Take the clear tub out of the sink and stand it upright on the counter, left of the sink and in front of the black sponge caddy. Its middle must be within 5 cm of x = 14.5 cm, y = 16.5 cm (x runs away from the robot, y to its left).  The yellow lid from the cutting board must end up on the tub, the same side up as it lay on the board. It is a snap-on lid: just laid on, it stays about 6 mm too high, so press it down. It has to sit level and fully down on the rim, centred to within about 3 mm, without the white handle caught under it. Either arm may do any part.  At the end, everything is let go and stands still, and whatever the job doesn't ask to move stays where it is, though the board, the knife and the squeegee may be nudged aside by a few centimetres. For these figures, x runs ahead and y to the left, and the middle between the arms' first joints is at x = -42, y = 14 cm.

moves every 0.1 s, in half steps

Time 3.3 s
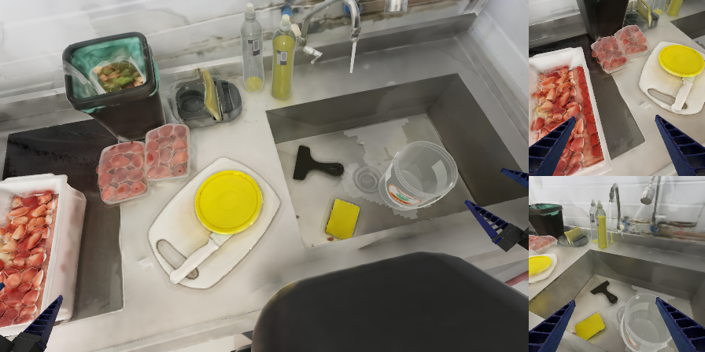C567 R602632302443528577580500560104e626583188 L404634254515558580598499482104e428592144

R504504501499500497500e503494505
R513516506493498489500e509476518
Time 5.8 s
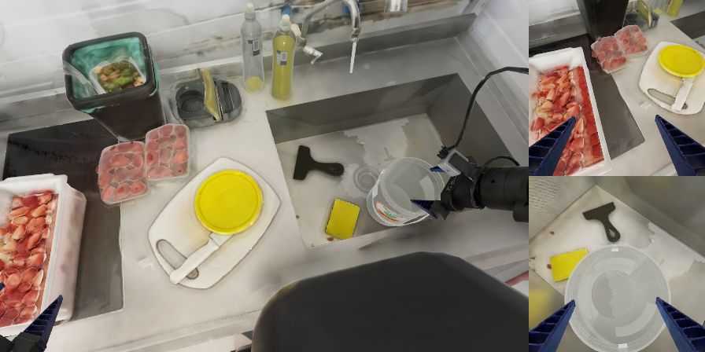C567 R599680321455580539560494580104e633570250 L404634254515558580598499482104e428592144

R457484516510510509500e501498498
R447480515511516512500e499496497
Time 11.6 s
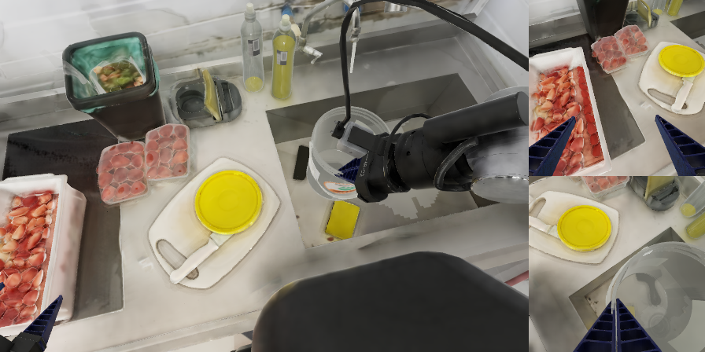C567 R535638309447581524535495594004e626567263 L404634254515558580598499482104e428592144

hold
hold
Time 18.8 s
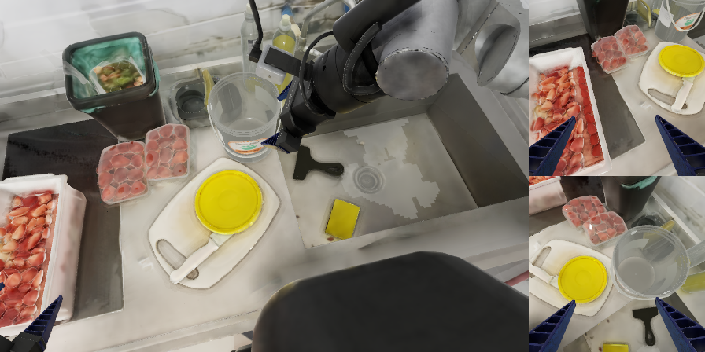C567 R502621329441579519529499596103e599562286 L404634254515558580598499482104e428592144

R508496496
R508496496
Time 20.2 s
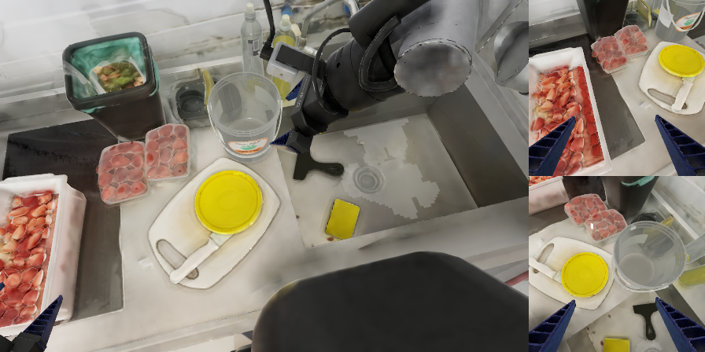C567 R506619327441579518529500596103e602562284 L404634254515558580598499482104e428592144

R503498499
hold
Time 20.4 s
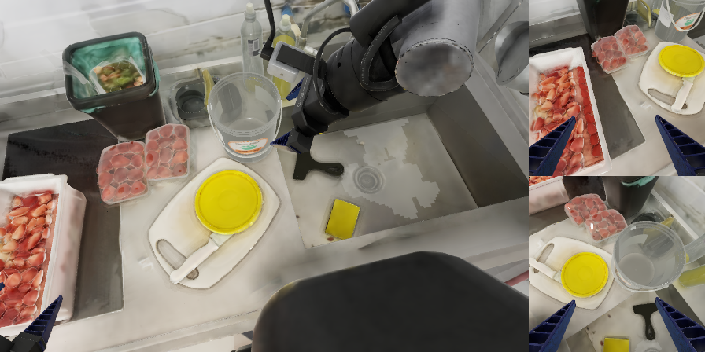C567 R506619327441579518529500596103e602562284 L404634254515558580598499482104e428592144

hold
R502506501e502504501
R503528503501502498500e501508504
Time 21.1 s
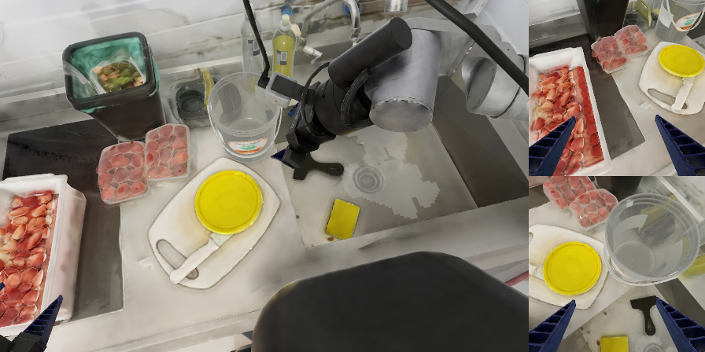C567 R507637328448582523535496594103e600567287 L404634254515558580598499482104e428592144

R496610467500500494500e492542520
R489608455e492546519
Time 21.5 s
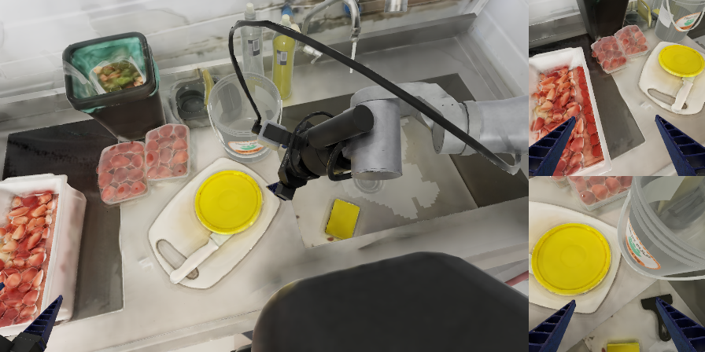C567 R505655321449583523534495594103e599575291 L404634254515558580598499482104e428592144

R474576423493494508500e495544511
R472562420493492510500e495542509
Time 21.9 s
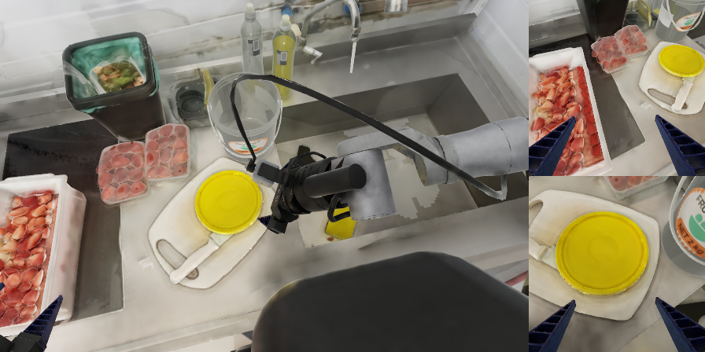C567 R500668306443580517530502595103e598583293 L404634254515558580598499482104e428592144

R488518463496496505500e497516501
R495506482e499508502
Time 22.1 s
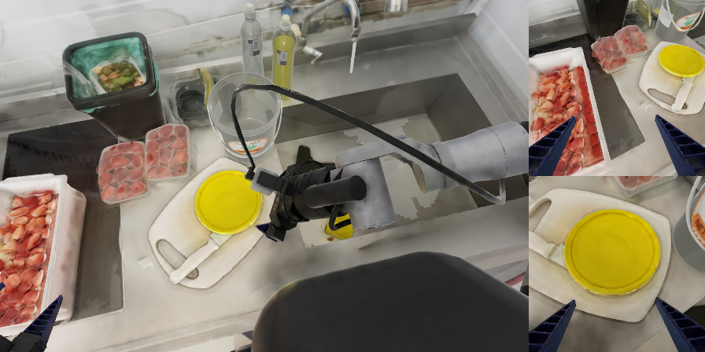C567 R499670302441579515529504596103e598585293 L404634254515558580598499482104e428592144

R498502493
hold
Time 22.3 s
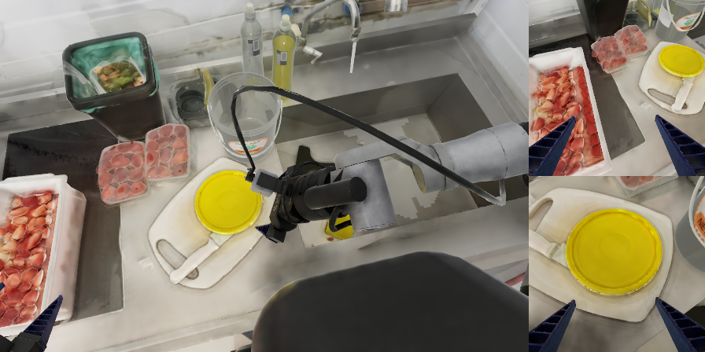C567 R498670302441579515529504596103e598585293 L404634254515558580598499482104e428592144

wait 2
L499500502e497496501
L496504507495502503500e487486508
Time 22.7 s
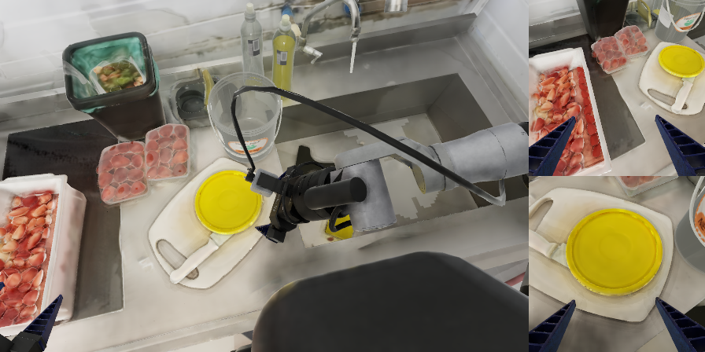C567 R498670302441579515529504596103e598585293 L404634255515559579598499482104e427592144

L493510515489504507500e474472517
L488512524486504510500e463460526
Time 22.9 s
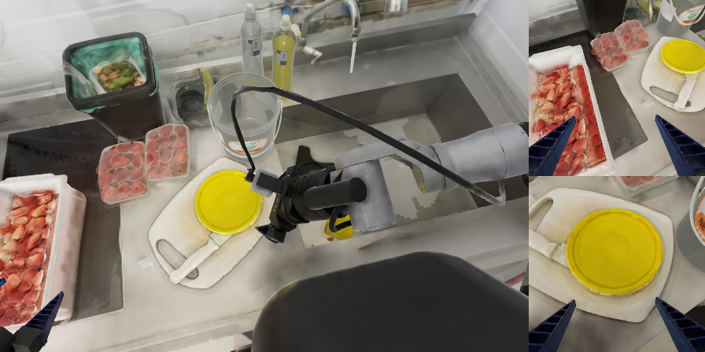C567 R498670302441579515529504596103e598585293 L403635257515563577598501480104e424588147

L492514533484508512500e455450538
L496518541483510514500e449444551
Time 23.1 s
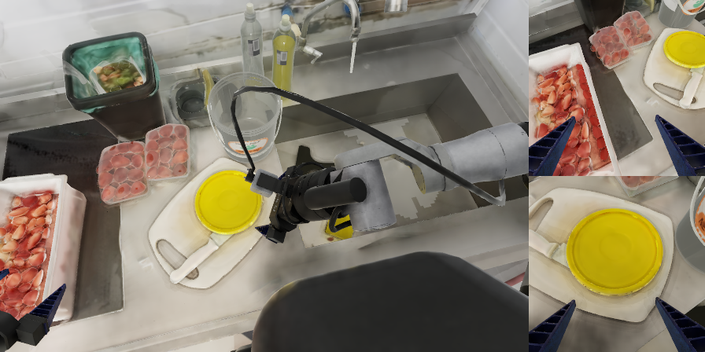C567 R498670302441579515529504596103e598585293 L402637260514568572597504477104e419583151

L503524551483512516500e445442563
L515532559483516516500e442444578
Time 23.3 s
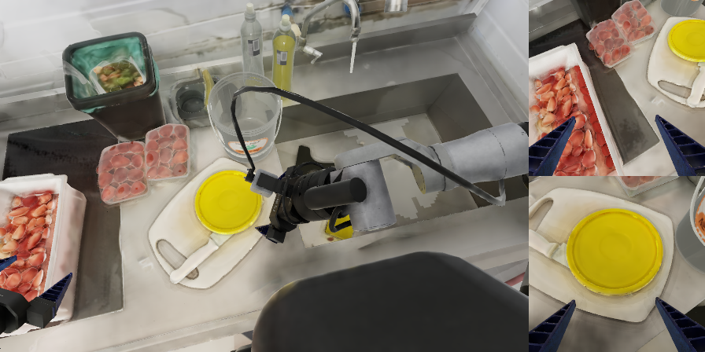C567 R498670302441579515529504596103e598585293 L403639264513572568596507474104e414579156

L530538566485520514500e442448591
L546544569486522510500e447456603
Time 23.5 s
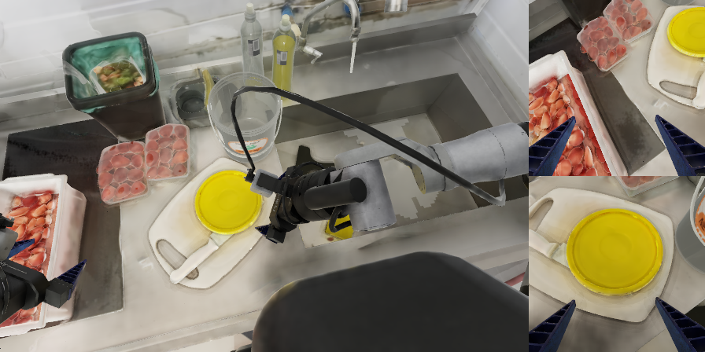C567 R498670302441579515529504596103e598585293 L407644273515577562593511464104e407572168

L564552570487526507500e450468612
L583558570491528503500e457482619
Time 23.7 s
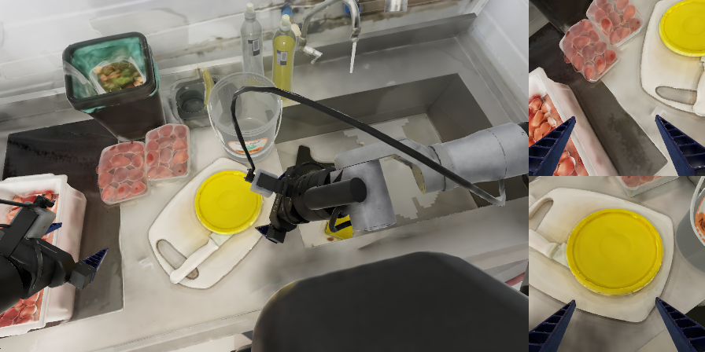C567 R498670302441579515529504596103e598585293 L412648279518579558590512457104e403569177

L598562562492526498500e465496619
L614564552492526493500e474508618
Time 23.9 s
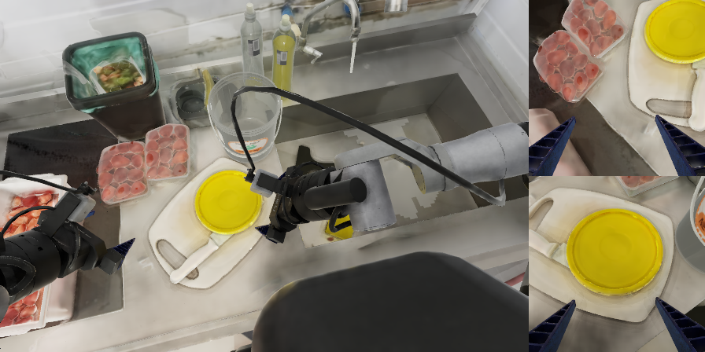C567 R498670302441579515529504596103e598585293 L425656287525581553584509446104e399569193

L621562542493526489500e482518612
L625556530496526486500e489526601
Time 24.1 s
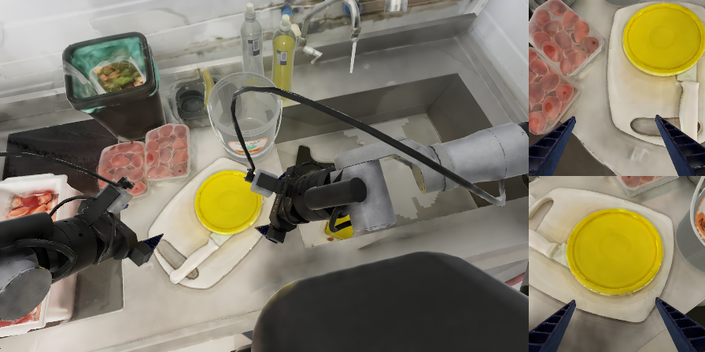C567 R498670302441579515529504596103e598585293 L435660291531581549580506440104e397570202

L620550518496522486500e496530587
L609544507496518486500e500532575
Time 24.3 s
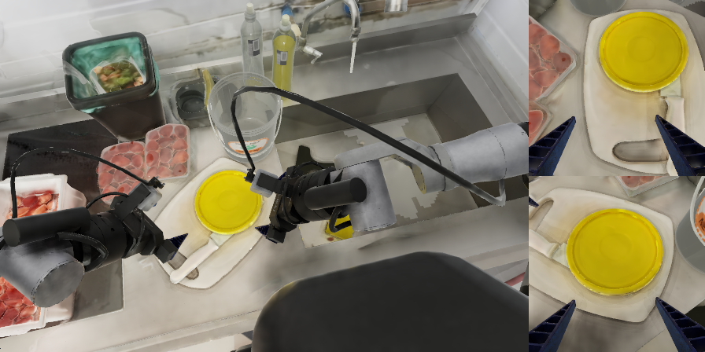C567 R498670302441579515529504596103e598585293 L450667293541580545574500432104e397574213

L594532502496514486500e503530558
L570522499497510489500e504524541
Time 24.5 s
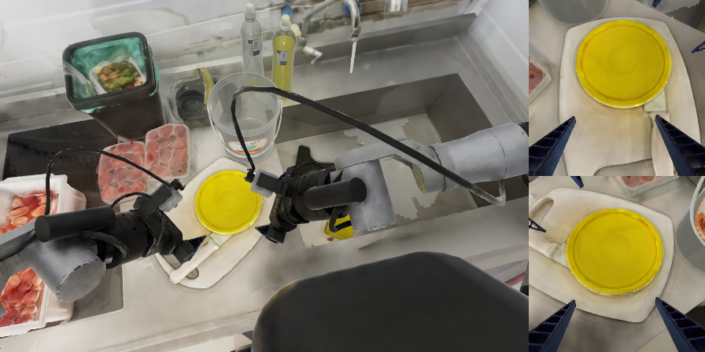C567 R498670302441579515529504596103e598585293 L458669293546578542571496429104e397577218

L540512500500506494500e503514524
L515504498e501506509
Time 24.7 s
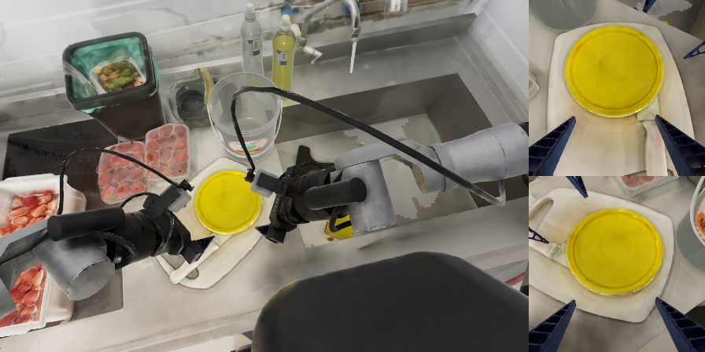C567 R498670302441579515529504596103e598585293 L463670293549577541569495428104e397578220

L503502499
hold
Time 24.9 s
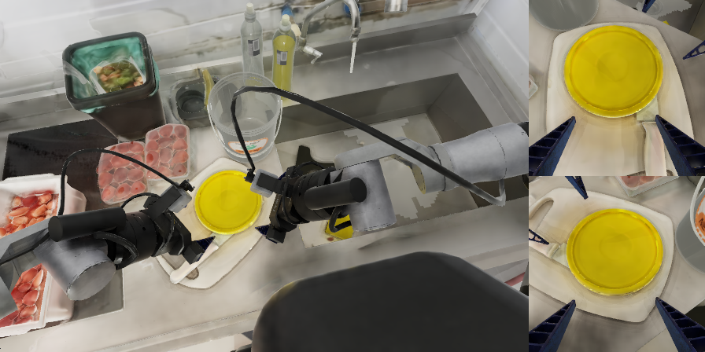C567 R498670302441579515529504596103e598585293 L463671293549577541569494428104e397578221

hold
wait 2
R495510503 L501510503
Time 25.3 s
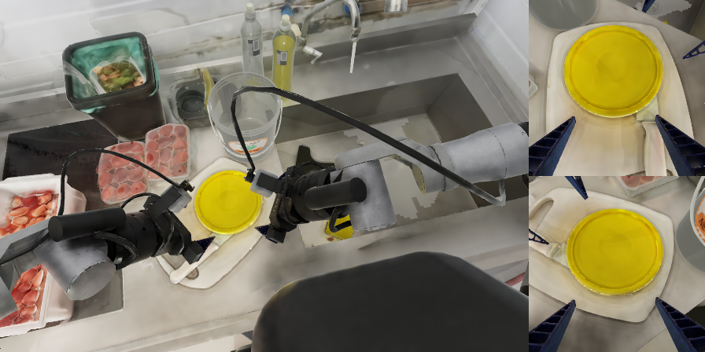C567 R498671302441579515529504596103e597586293 L463671293549577541569495428104e397579221

R488520505 L501520504
R490524505 L501524504
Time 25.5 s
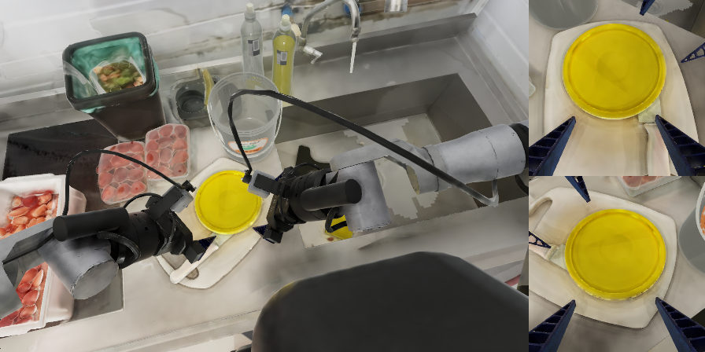C567 R497672302441579515528504596103e596587293 L463672294549577541569495427104e397579222

R494526505 L501526504
R497528503 L503526503
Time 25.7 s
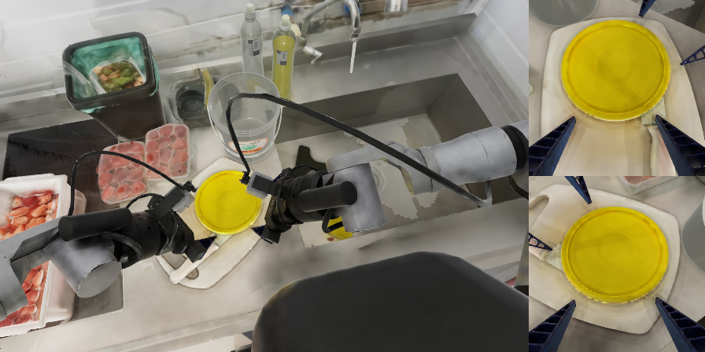C567 R496675302440579515528504596103e595589294 L463675294549577541569495427104e398581224

R497518503 L503518503
R497508503 L505508504
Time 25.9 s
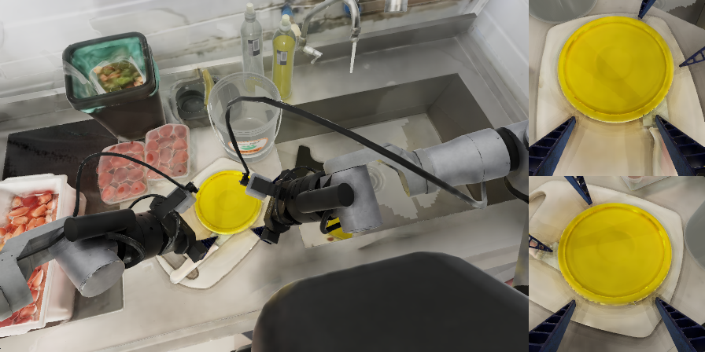C567 R495677302441579515529504596103e594590294 L464677295549577541569494428104e398582225

R492502504 L509502505
R489502503 L513500506
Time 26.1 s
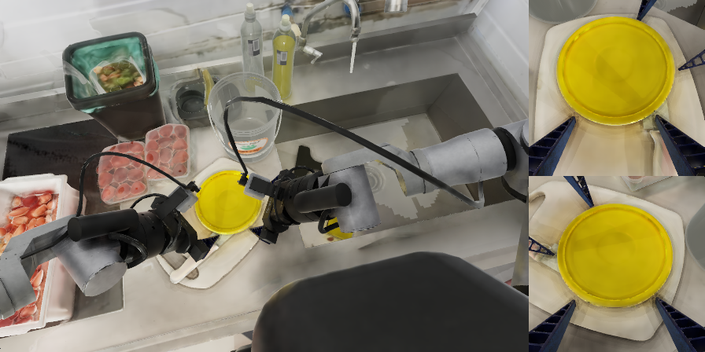C567 R494677302441579514528504596103e593591295 L464677295549577541569494428104e398582226

R484500499 L517498505
R484500499 L519498506
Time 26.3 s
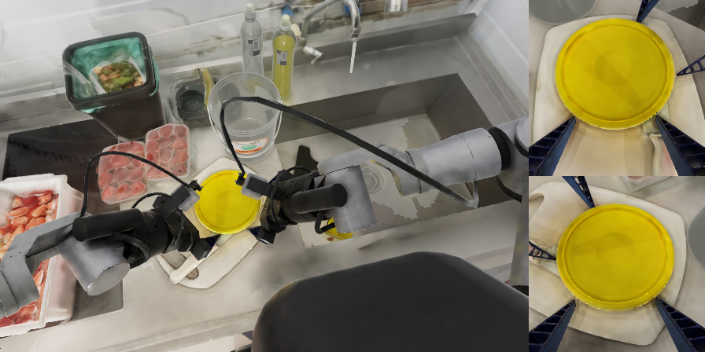C567 R494677302441580515529504596103e592591295 L465677296548577541570494428104e398582226

R486498498 L518498503
R489496495 L515496498
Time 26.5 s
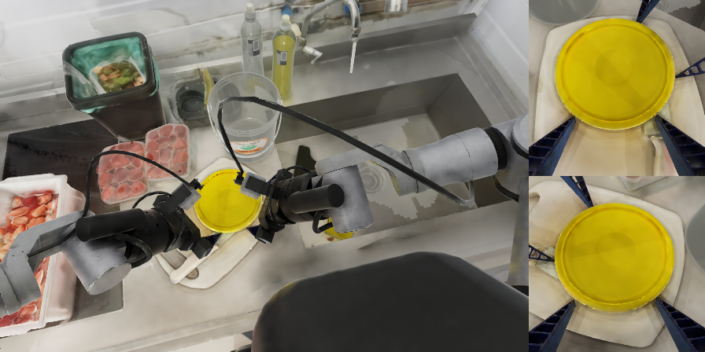C567 R493678303442580516530503595104e591591295 L465677296548578541570495429104e399583227

R490494493 L516496497
R490484493 L515486498
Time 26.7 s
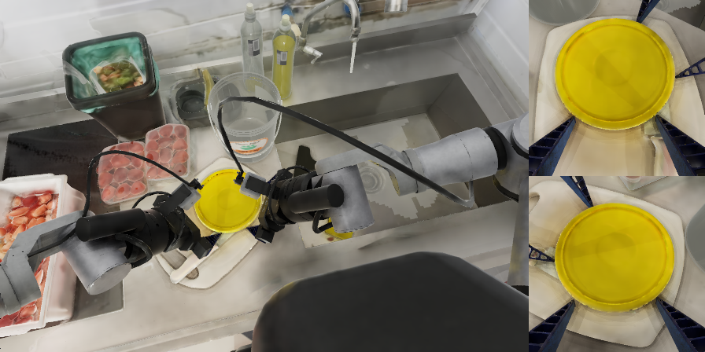C567 R493678303442580516530503595104e591591295 L465677296548578541570495429104e399583227

R489472495 L513474498
R488452498 L514452502
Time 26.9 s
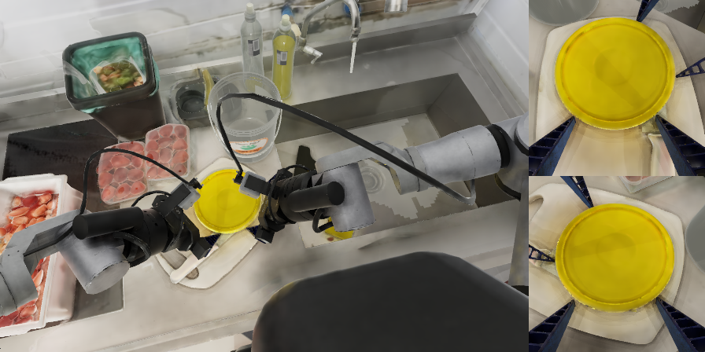C567 R493675303442580515530504595104e591589295 L465675296547578540570494429104e398581226

R487438500 L513438504
R487456500 L513456504
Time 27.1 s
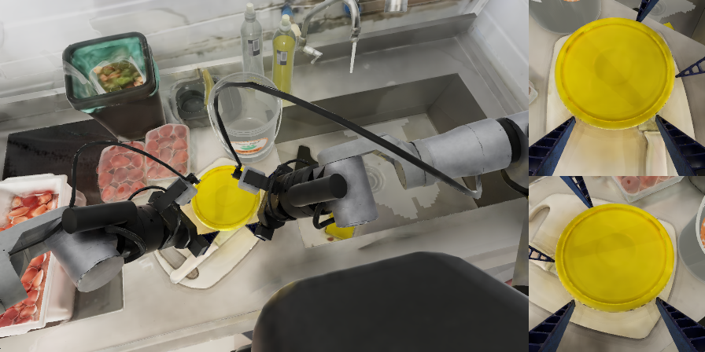C567 R493670303442580515530504595104e592586295 L465670296547578540570494429104e398579224

R490480499 L515480505
R491492495 L516492501
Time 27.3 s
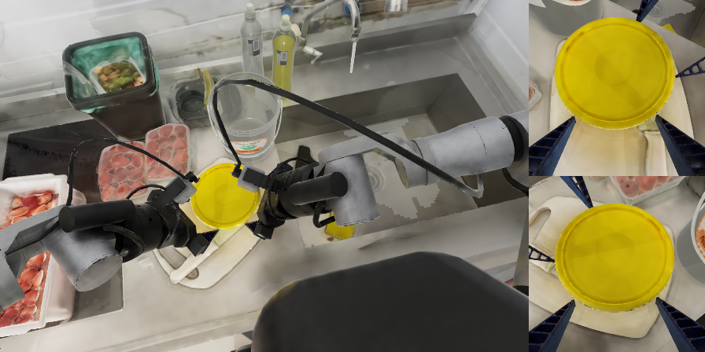C567 R493669303442580515530504595104e592585295 L465669296547578541570494429104e398579224

R491492495 L516492501
R491492495 L515492500
R491492495 L515492500
R491492495 L516492501
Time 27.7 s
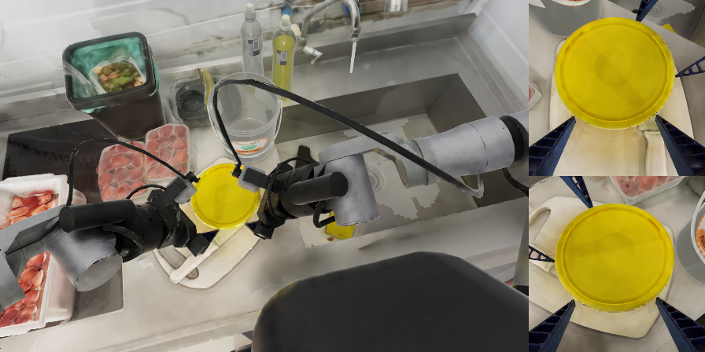C567 R493669303442580515530504595104e592585295 L465669296547578541570494429104e398578224

R489492495 L515492500
R488452490501498504500 L514452496
R489412488502498507500 L513412493504504501500
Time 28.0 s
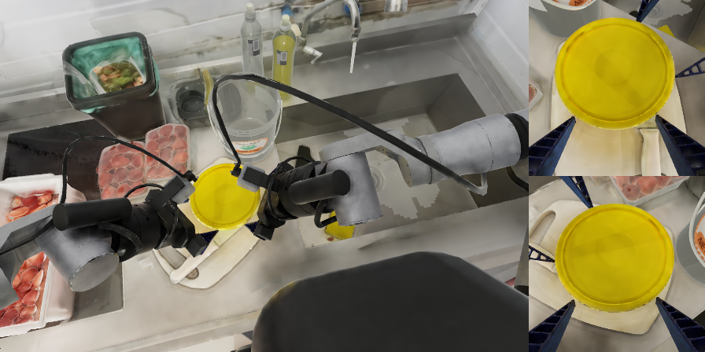C567 R493667302442580515530505595104e592584295 L465667295548578540570493429104e398577223

R488392492506496506500 L513392498510504503500
R487396488506496506500 L514394494508504502500
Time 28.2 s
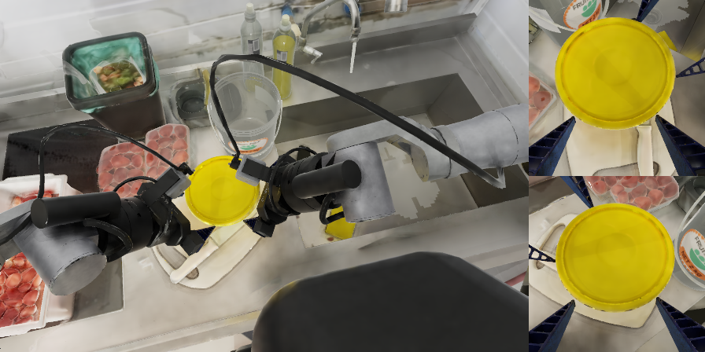C567 R493654302441579516530503595104e594577293 L464654295546578542570497429104e398572217

R486394490508496507500 L514394494508504500500
R488394492508496507500 L513394498508504500500
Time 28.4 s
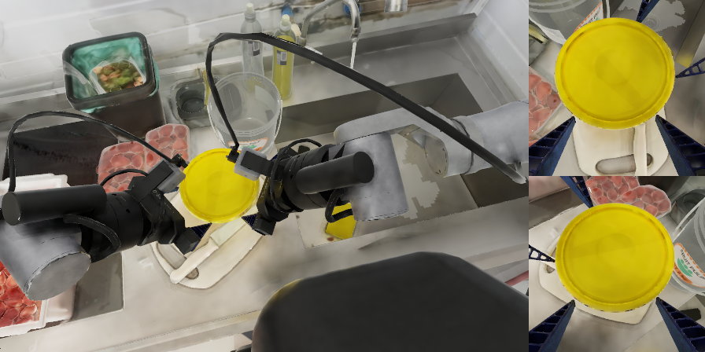C567 R493647301440578517530502595104e595573292 L464646294546578543570498429104e398570214

R495406524505496506500 L521408527506504500500
R502418553503498505500 L528420557504504499500
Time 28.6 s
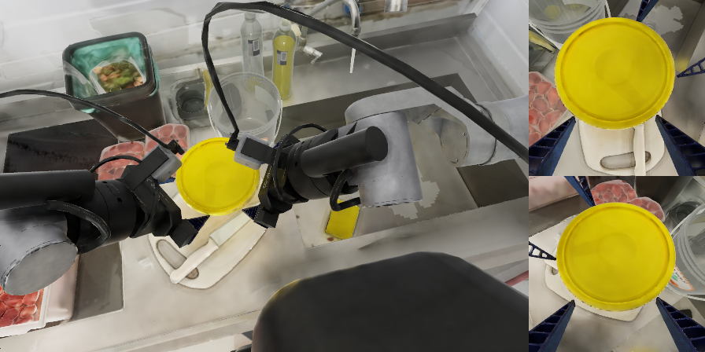C567 R494637304440578517529501596104e597568289 L465636298545578543570499429104e399568215

R502448553503500505500e511472485 L529450555
R498474535e503480490 L524476539
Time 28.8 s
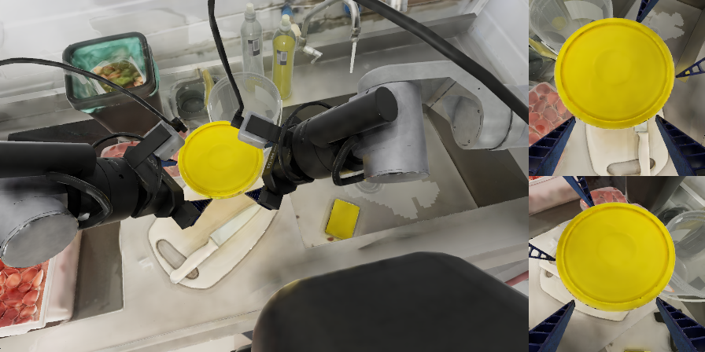C567 R495633310440578518529500596104e599566288 L467632303545578544570500428104e400567219

R497488524 L521490527
R495488524 L521490527
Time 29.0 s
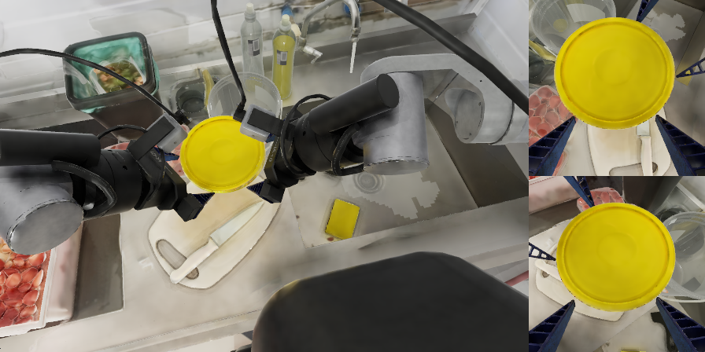C567 R496633313440578519529500596104e599566288 L467632306545578544570500428104e401568222

R494488525 L521490527
R496488526 L523490528
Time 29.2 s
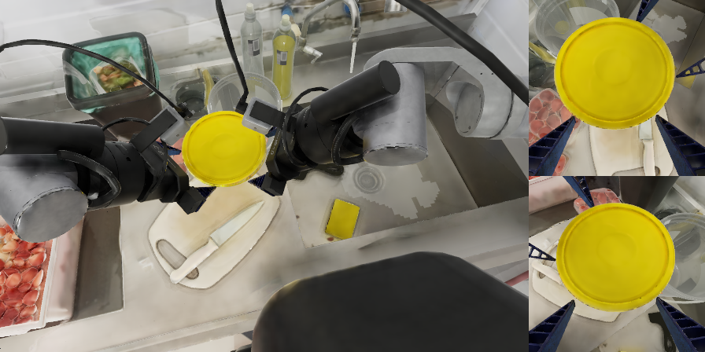C567 R496632316440578518529500596104e599566288 L468632309545578544570500429104e402568225

R495488522 L522490524
R496490520 L522492524
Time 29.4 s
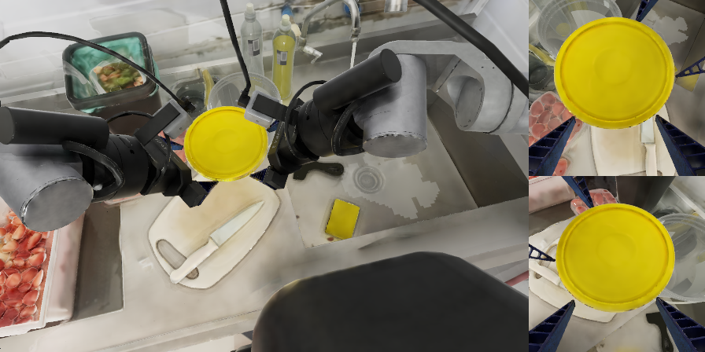C567 R497632318440577519529500596104e599567288 L469632311545578544570500429104e402568227

R497492522 L521494525
R497494522e498496499 L521496527
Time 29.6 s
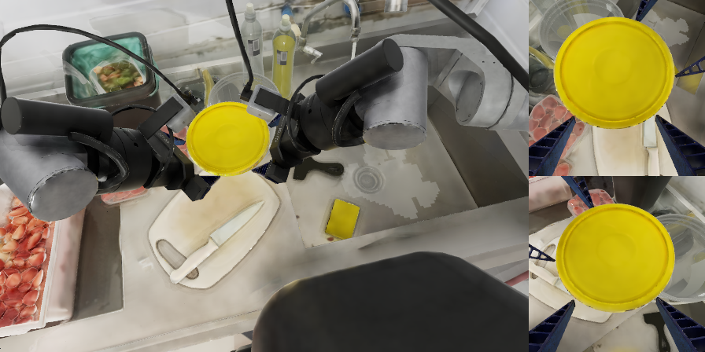C567 R498632321439577518529500596104e599567288 L470632314545578544570500428104e403568230

R497494522e496494499 L521496527
R497494524 L521496527
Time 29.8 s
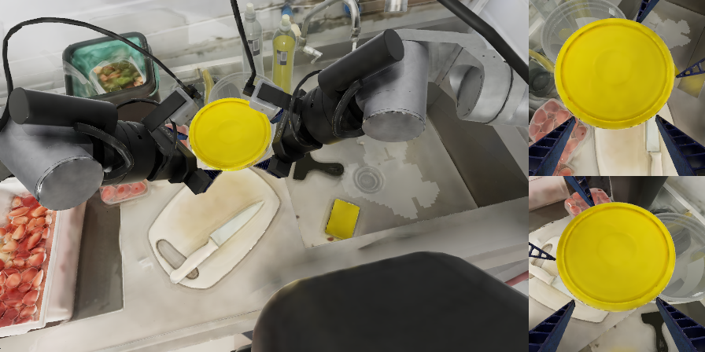C567 R499633324440577518529500596104e599567288 L470632317545578544570500428104e405569233

R494494525 L521498527
R493496521 L519498525
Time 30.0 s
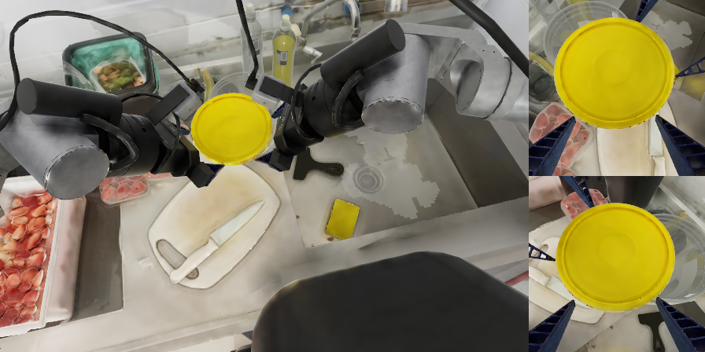C567 R499633327439577519529500596104e599568288 L471632320545578544570500428104e406569235

R496496520 L520498523
R495496522 L521498525
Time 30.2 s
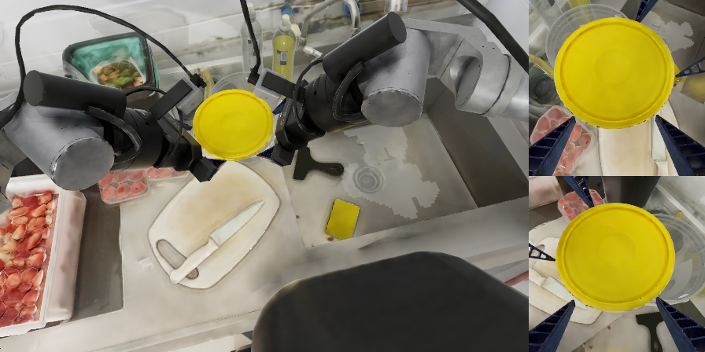C567 R500633330439577519529500596104e599568289 L472632323545578544570500428104e407570238

R495496522 L521498525
R495496522 L521498525
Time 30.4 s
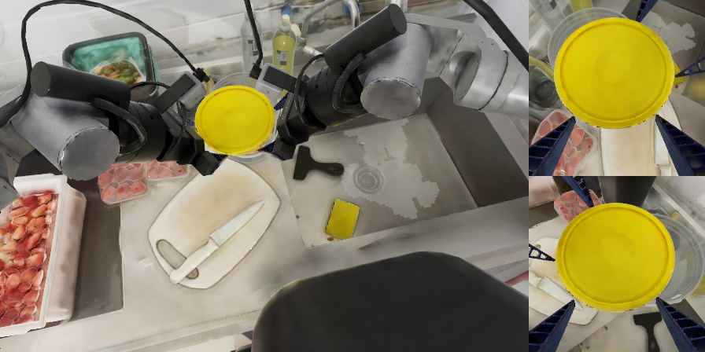C567 R500633332439577519529500596104e598569289 L472633325545578544570500428104e408570240

R495496522 L521498525
R496496520 L522498524
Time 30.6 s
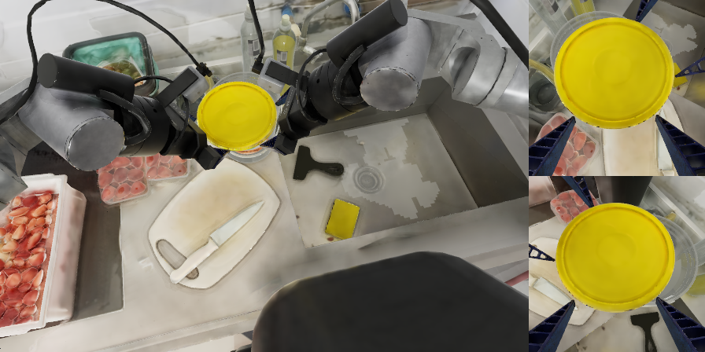C567 R501634335439577519529500596104e598570290 L473633328545578544570500428104e410571243

R495496517 L521498521
R493494508 L517498514
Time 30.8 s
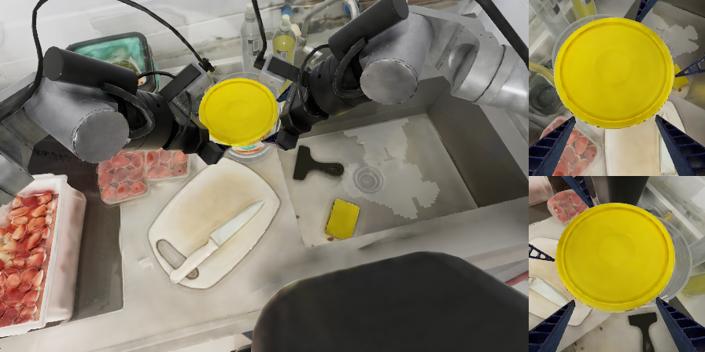C567 R502634337439577519530500596104e597571290 L474633331545578544570500428104e411571244

R493494508 L517498512
R493494510 L519498514
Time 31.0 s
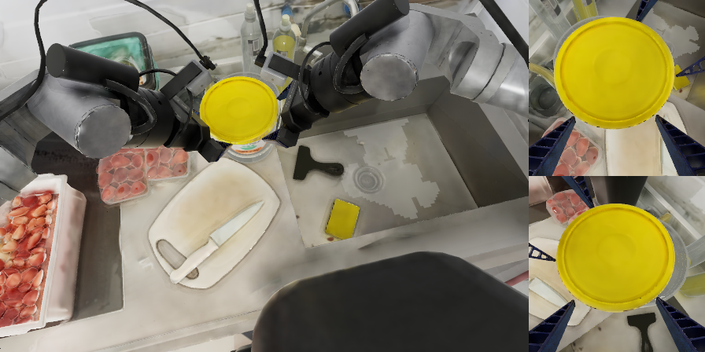C567 R502634339439577519529500596104e597571290 L474633332545578544570500428104e412572245

R495496511 L519496514
R493496508 L519496512
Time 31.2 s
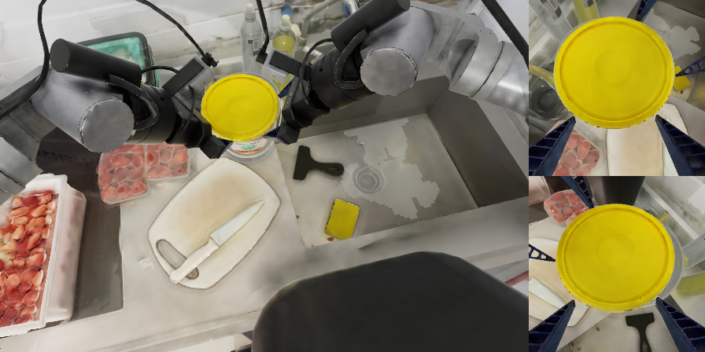C567 R503634341439577519529500596104e597572291 L475634334545578544570500428104e413572247

R494496506 L517496512
R492496506 L517496512
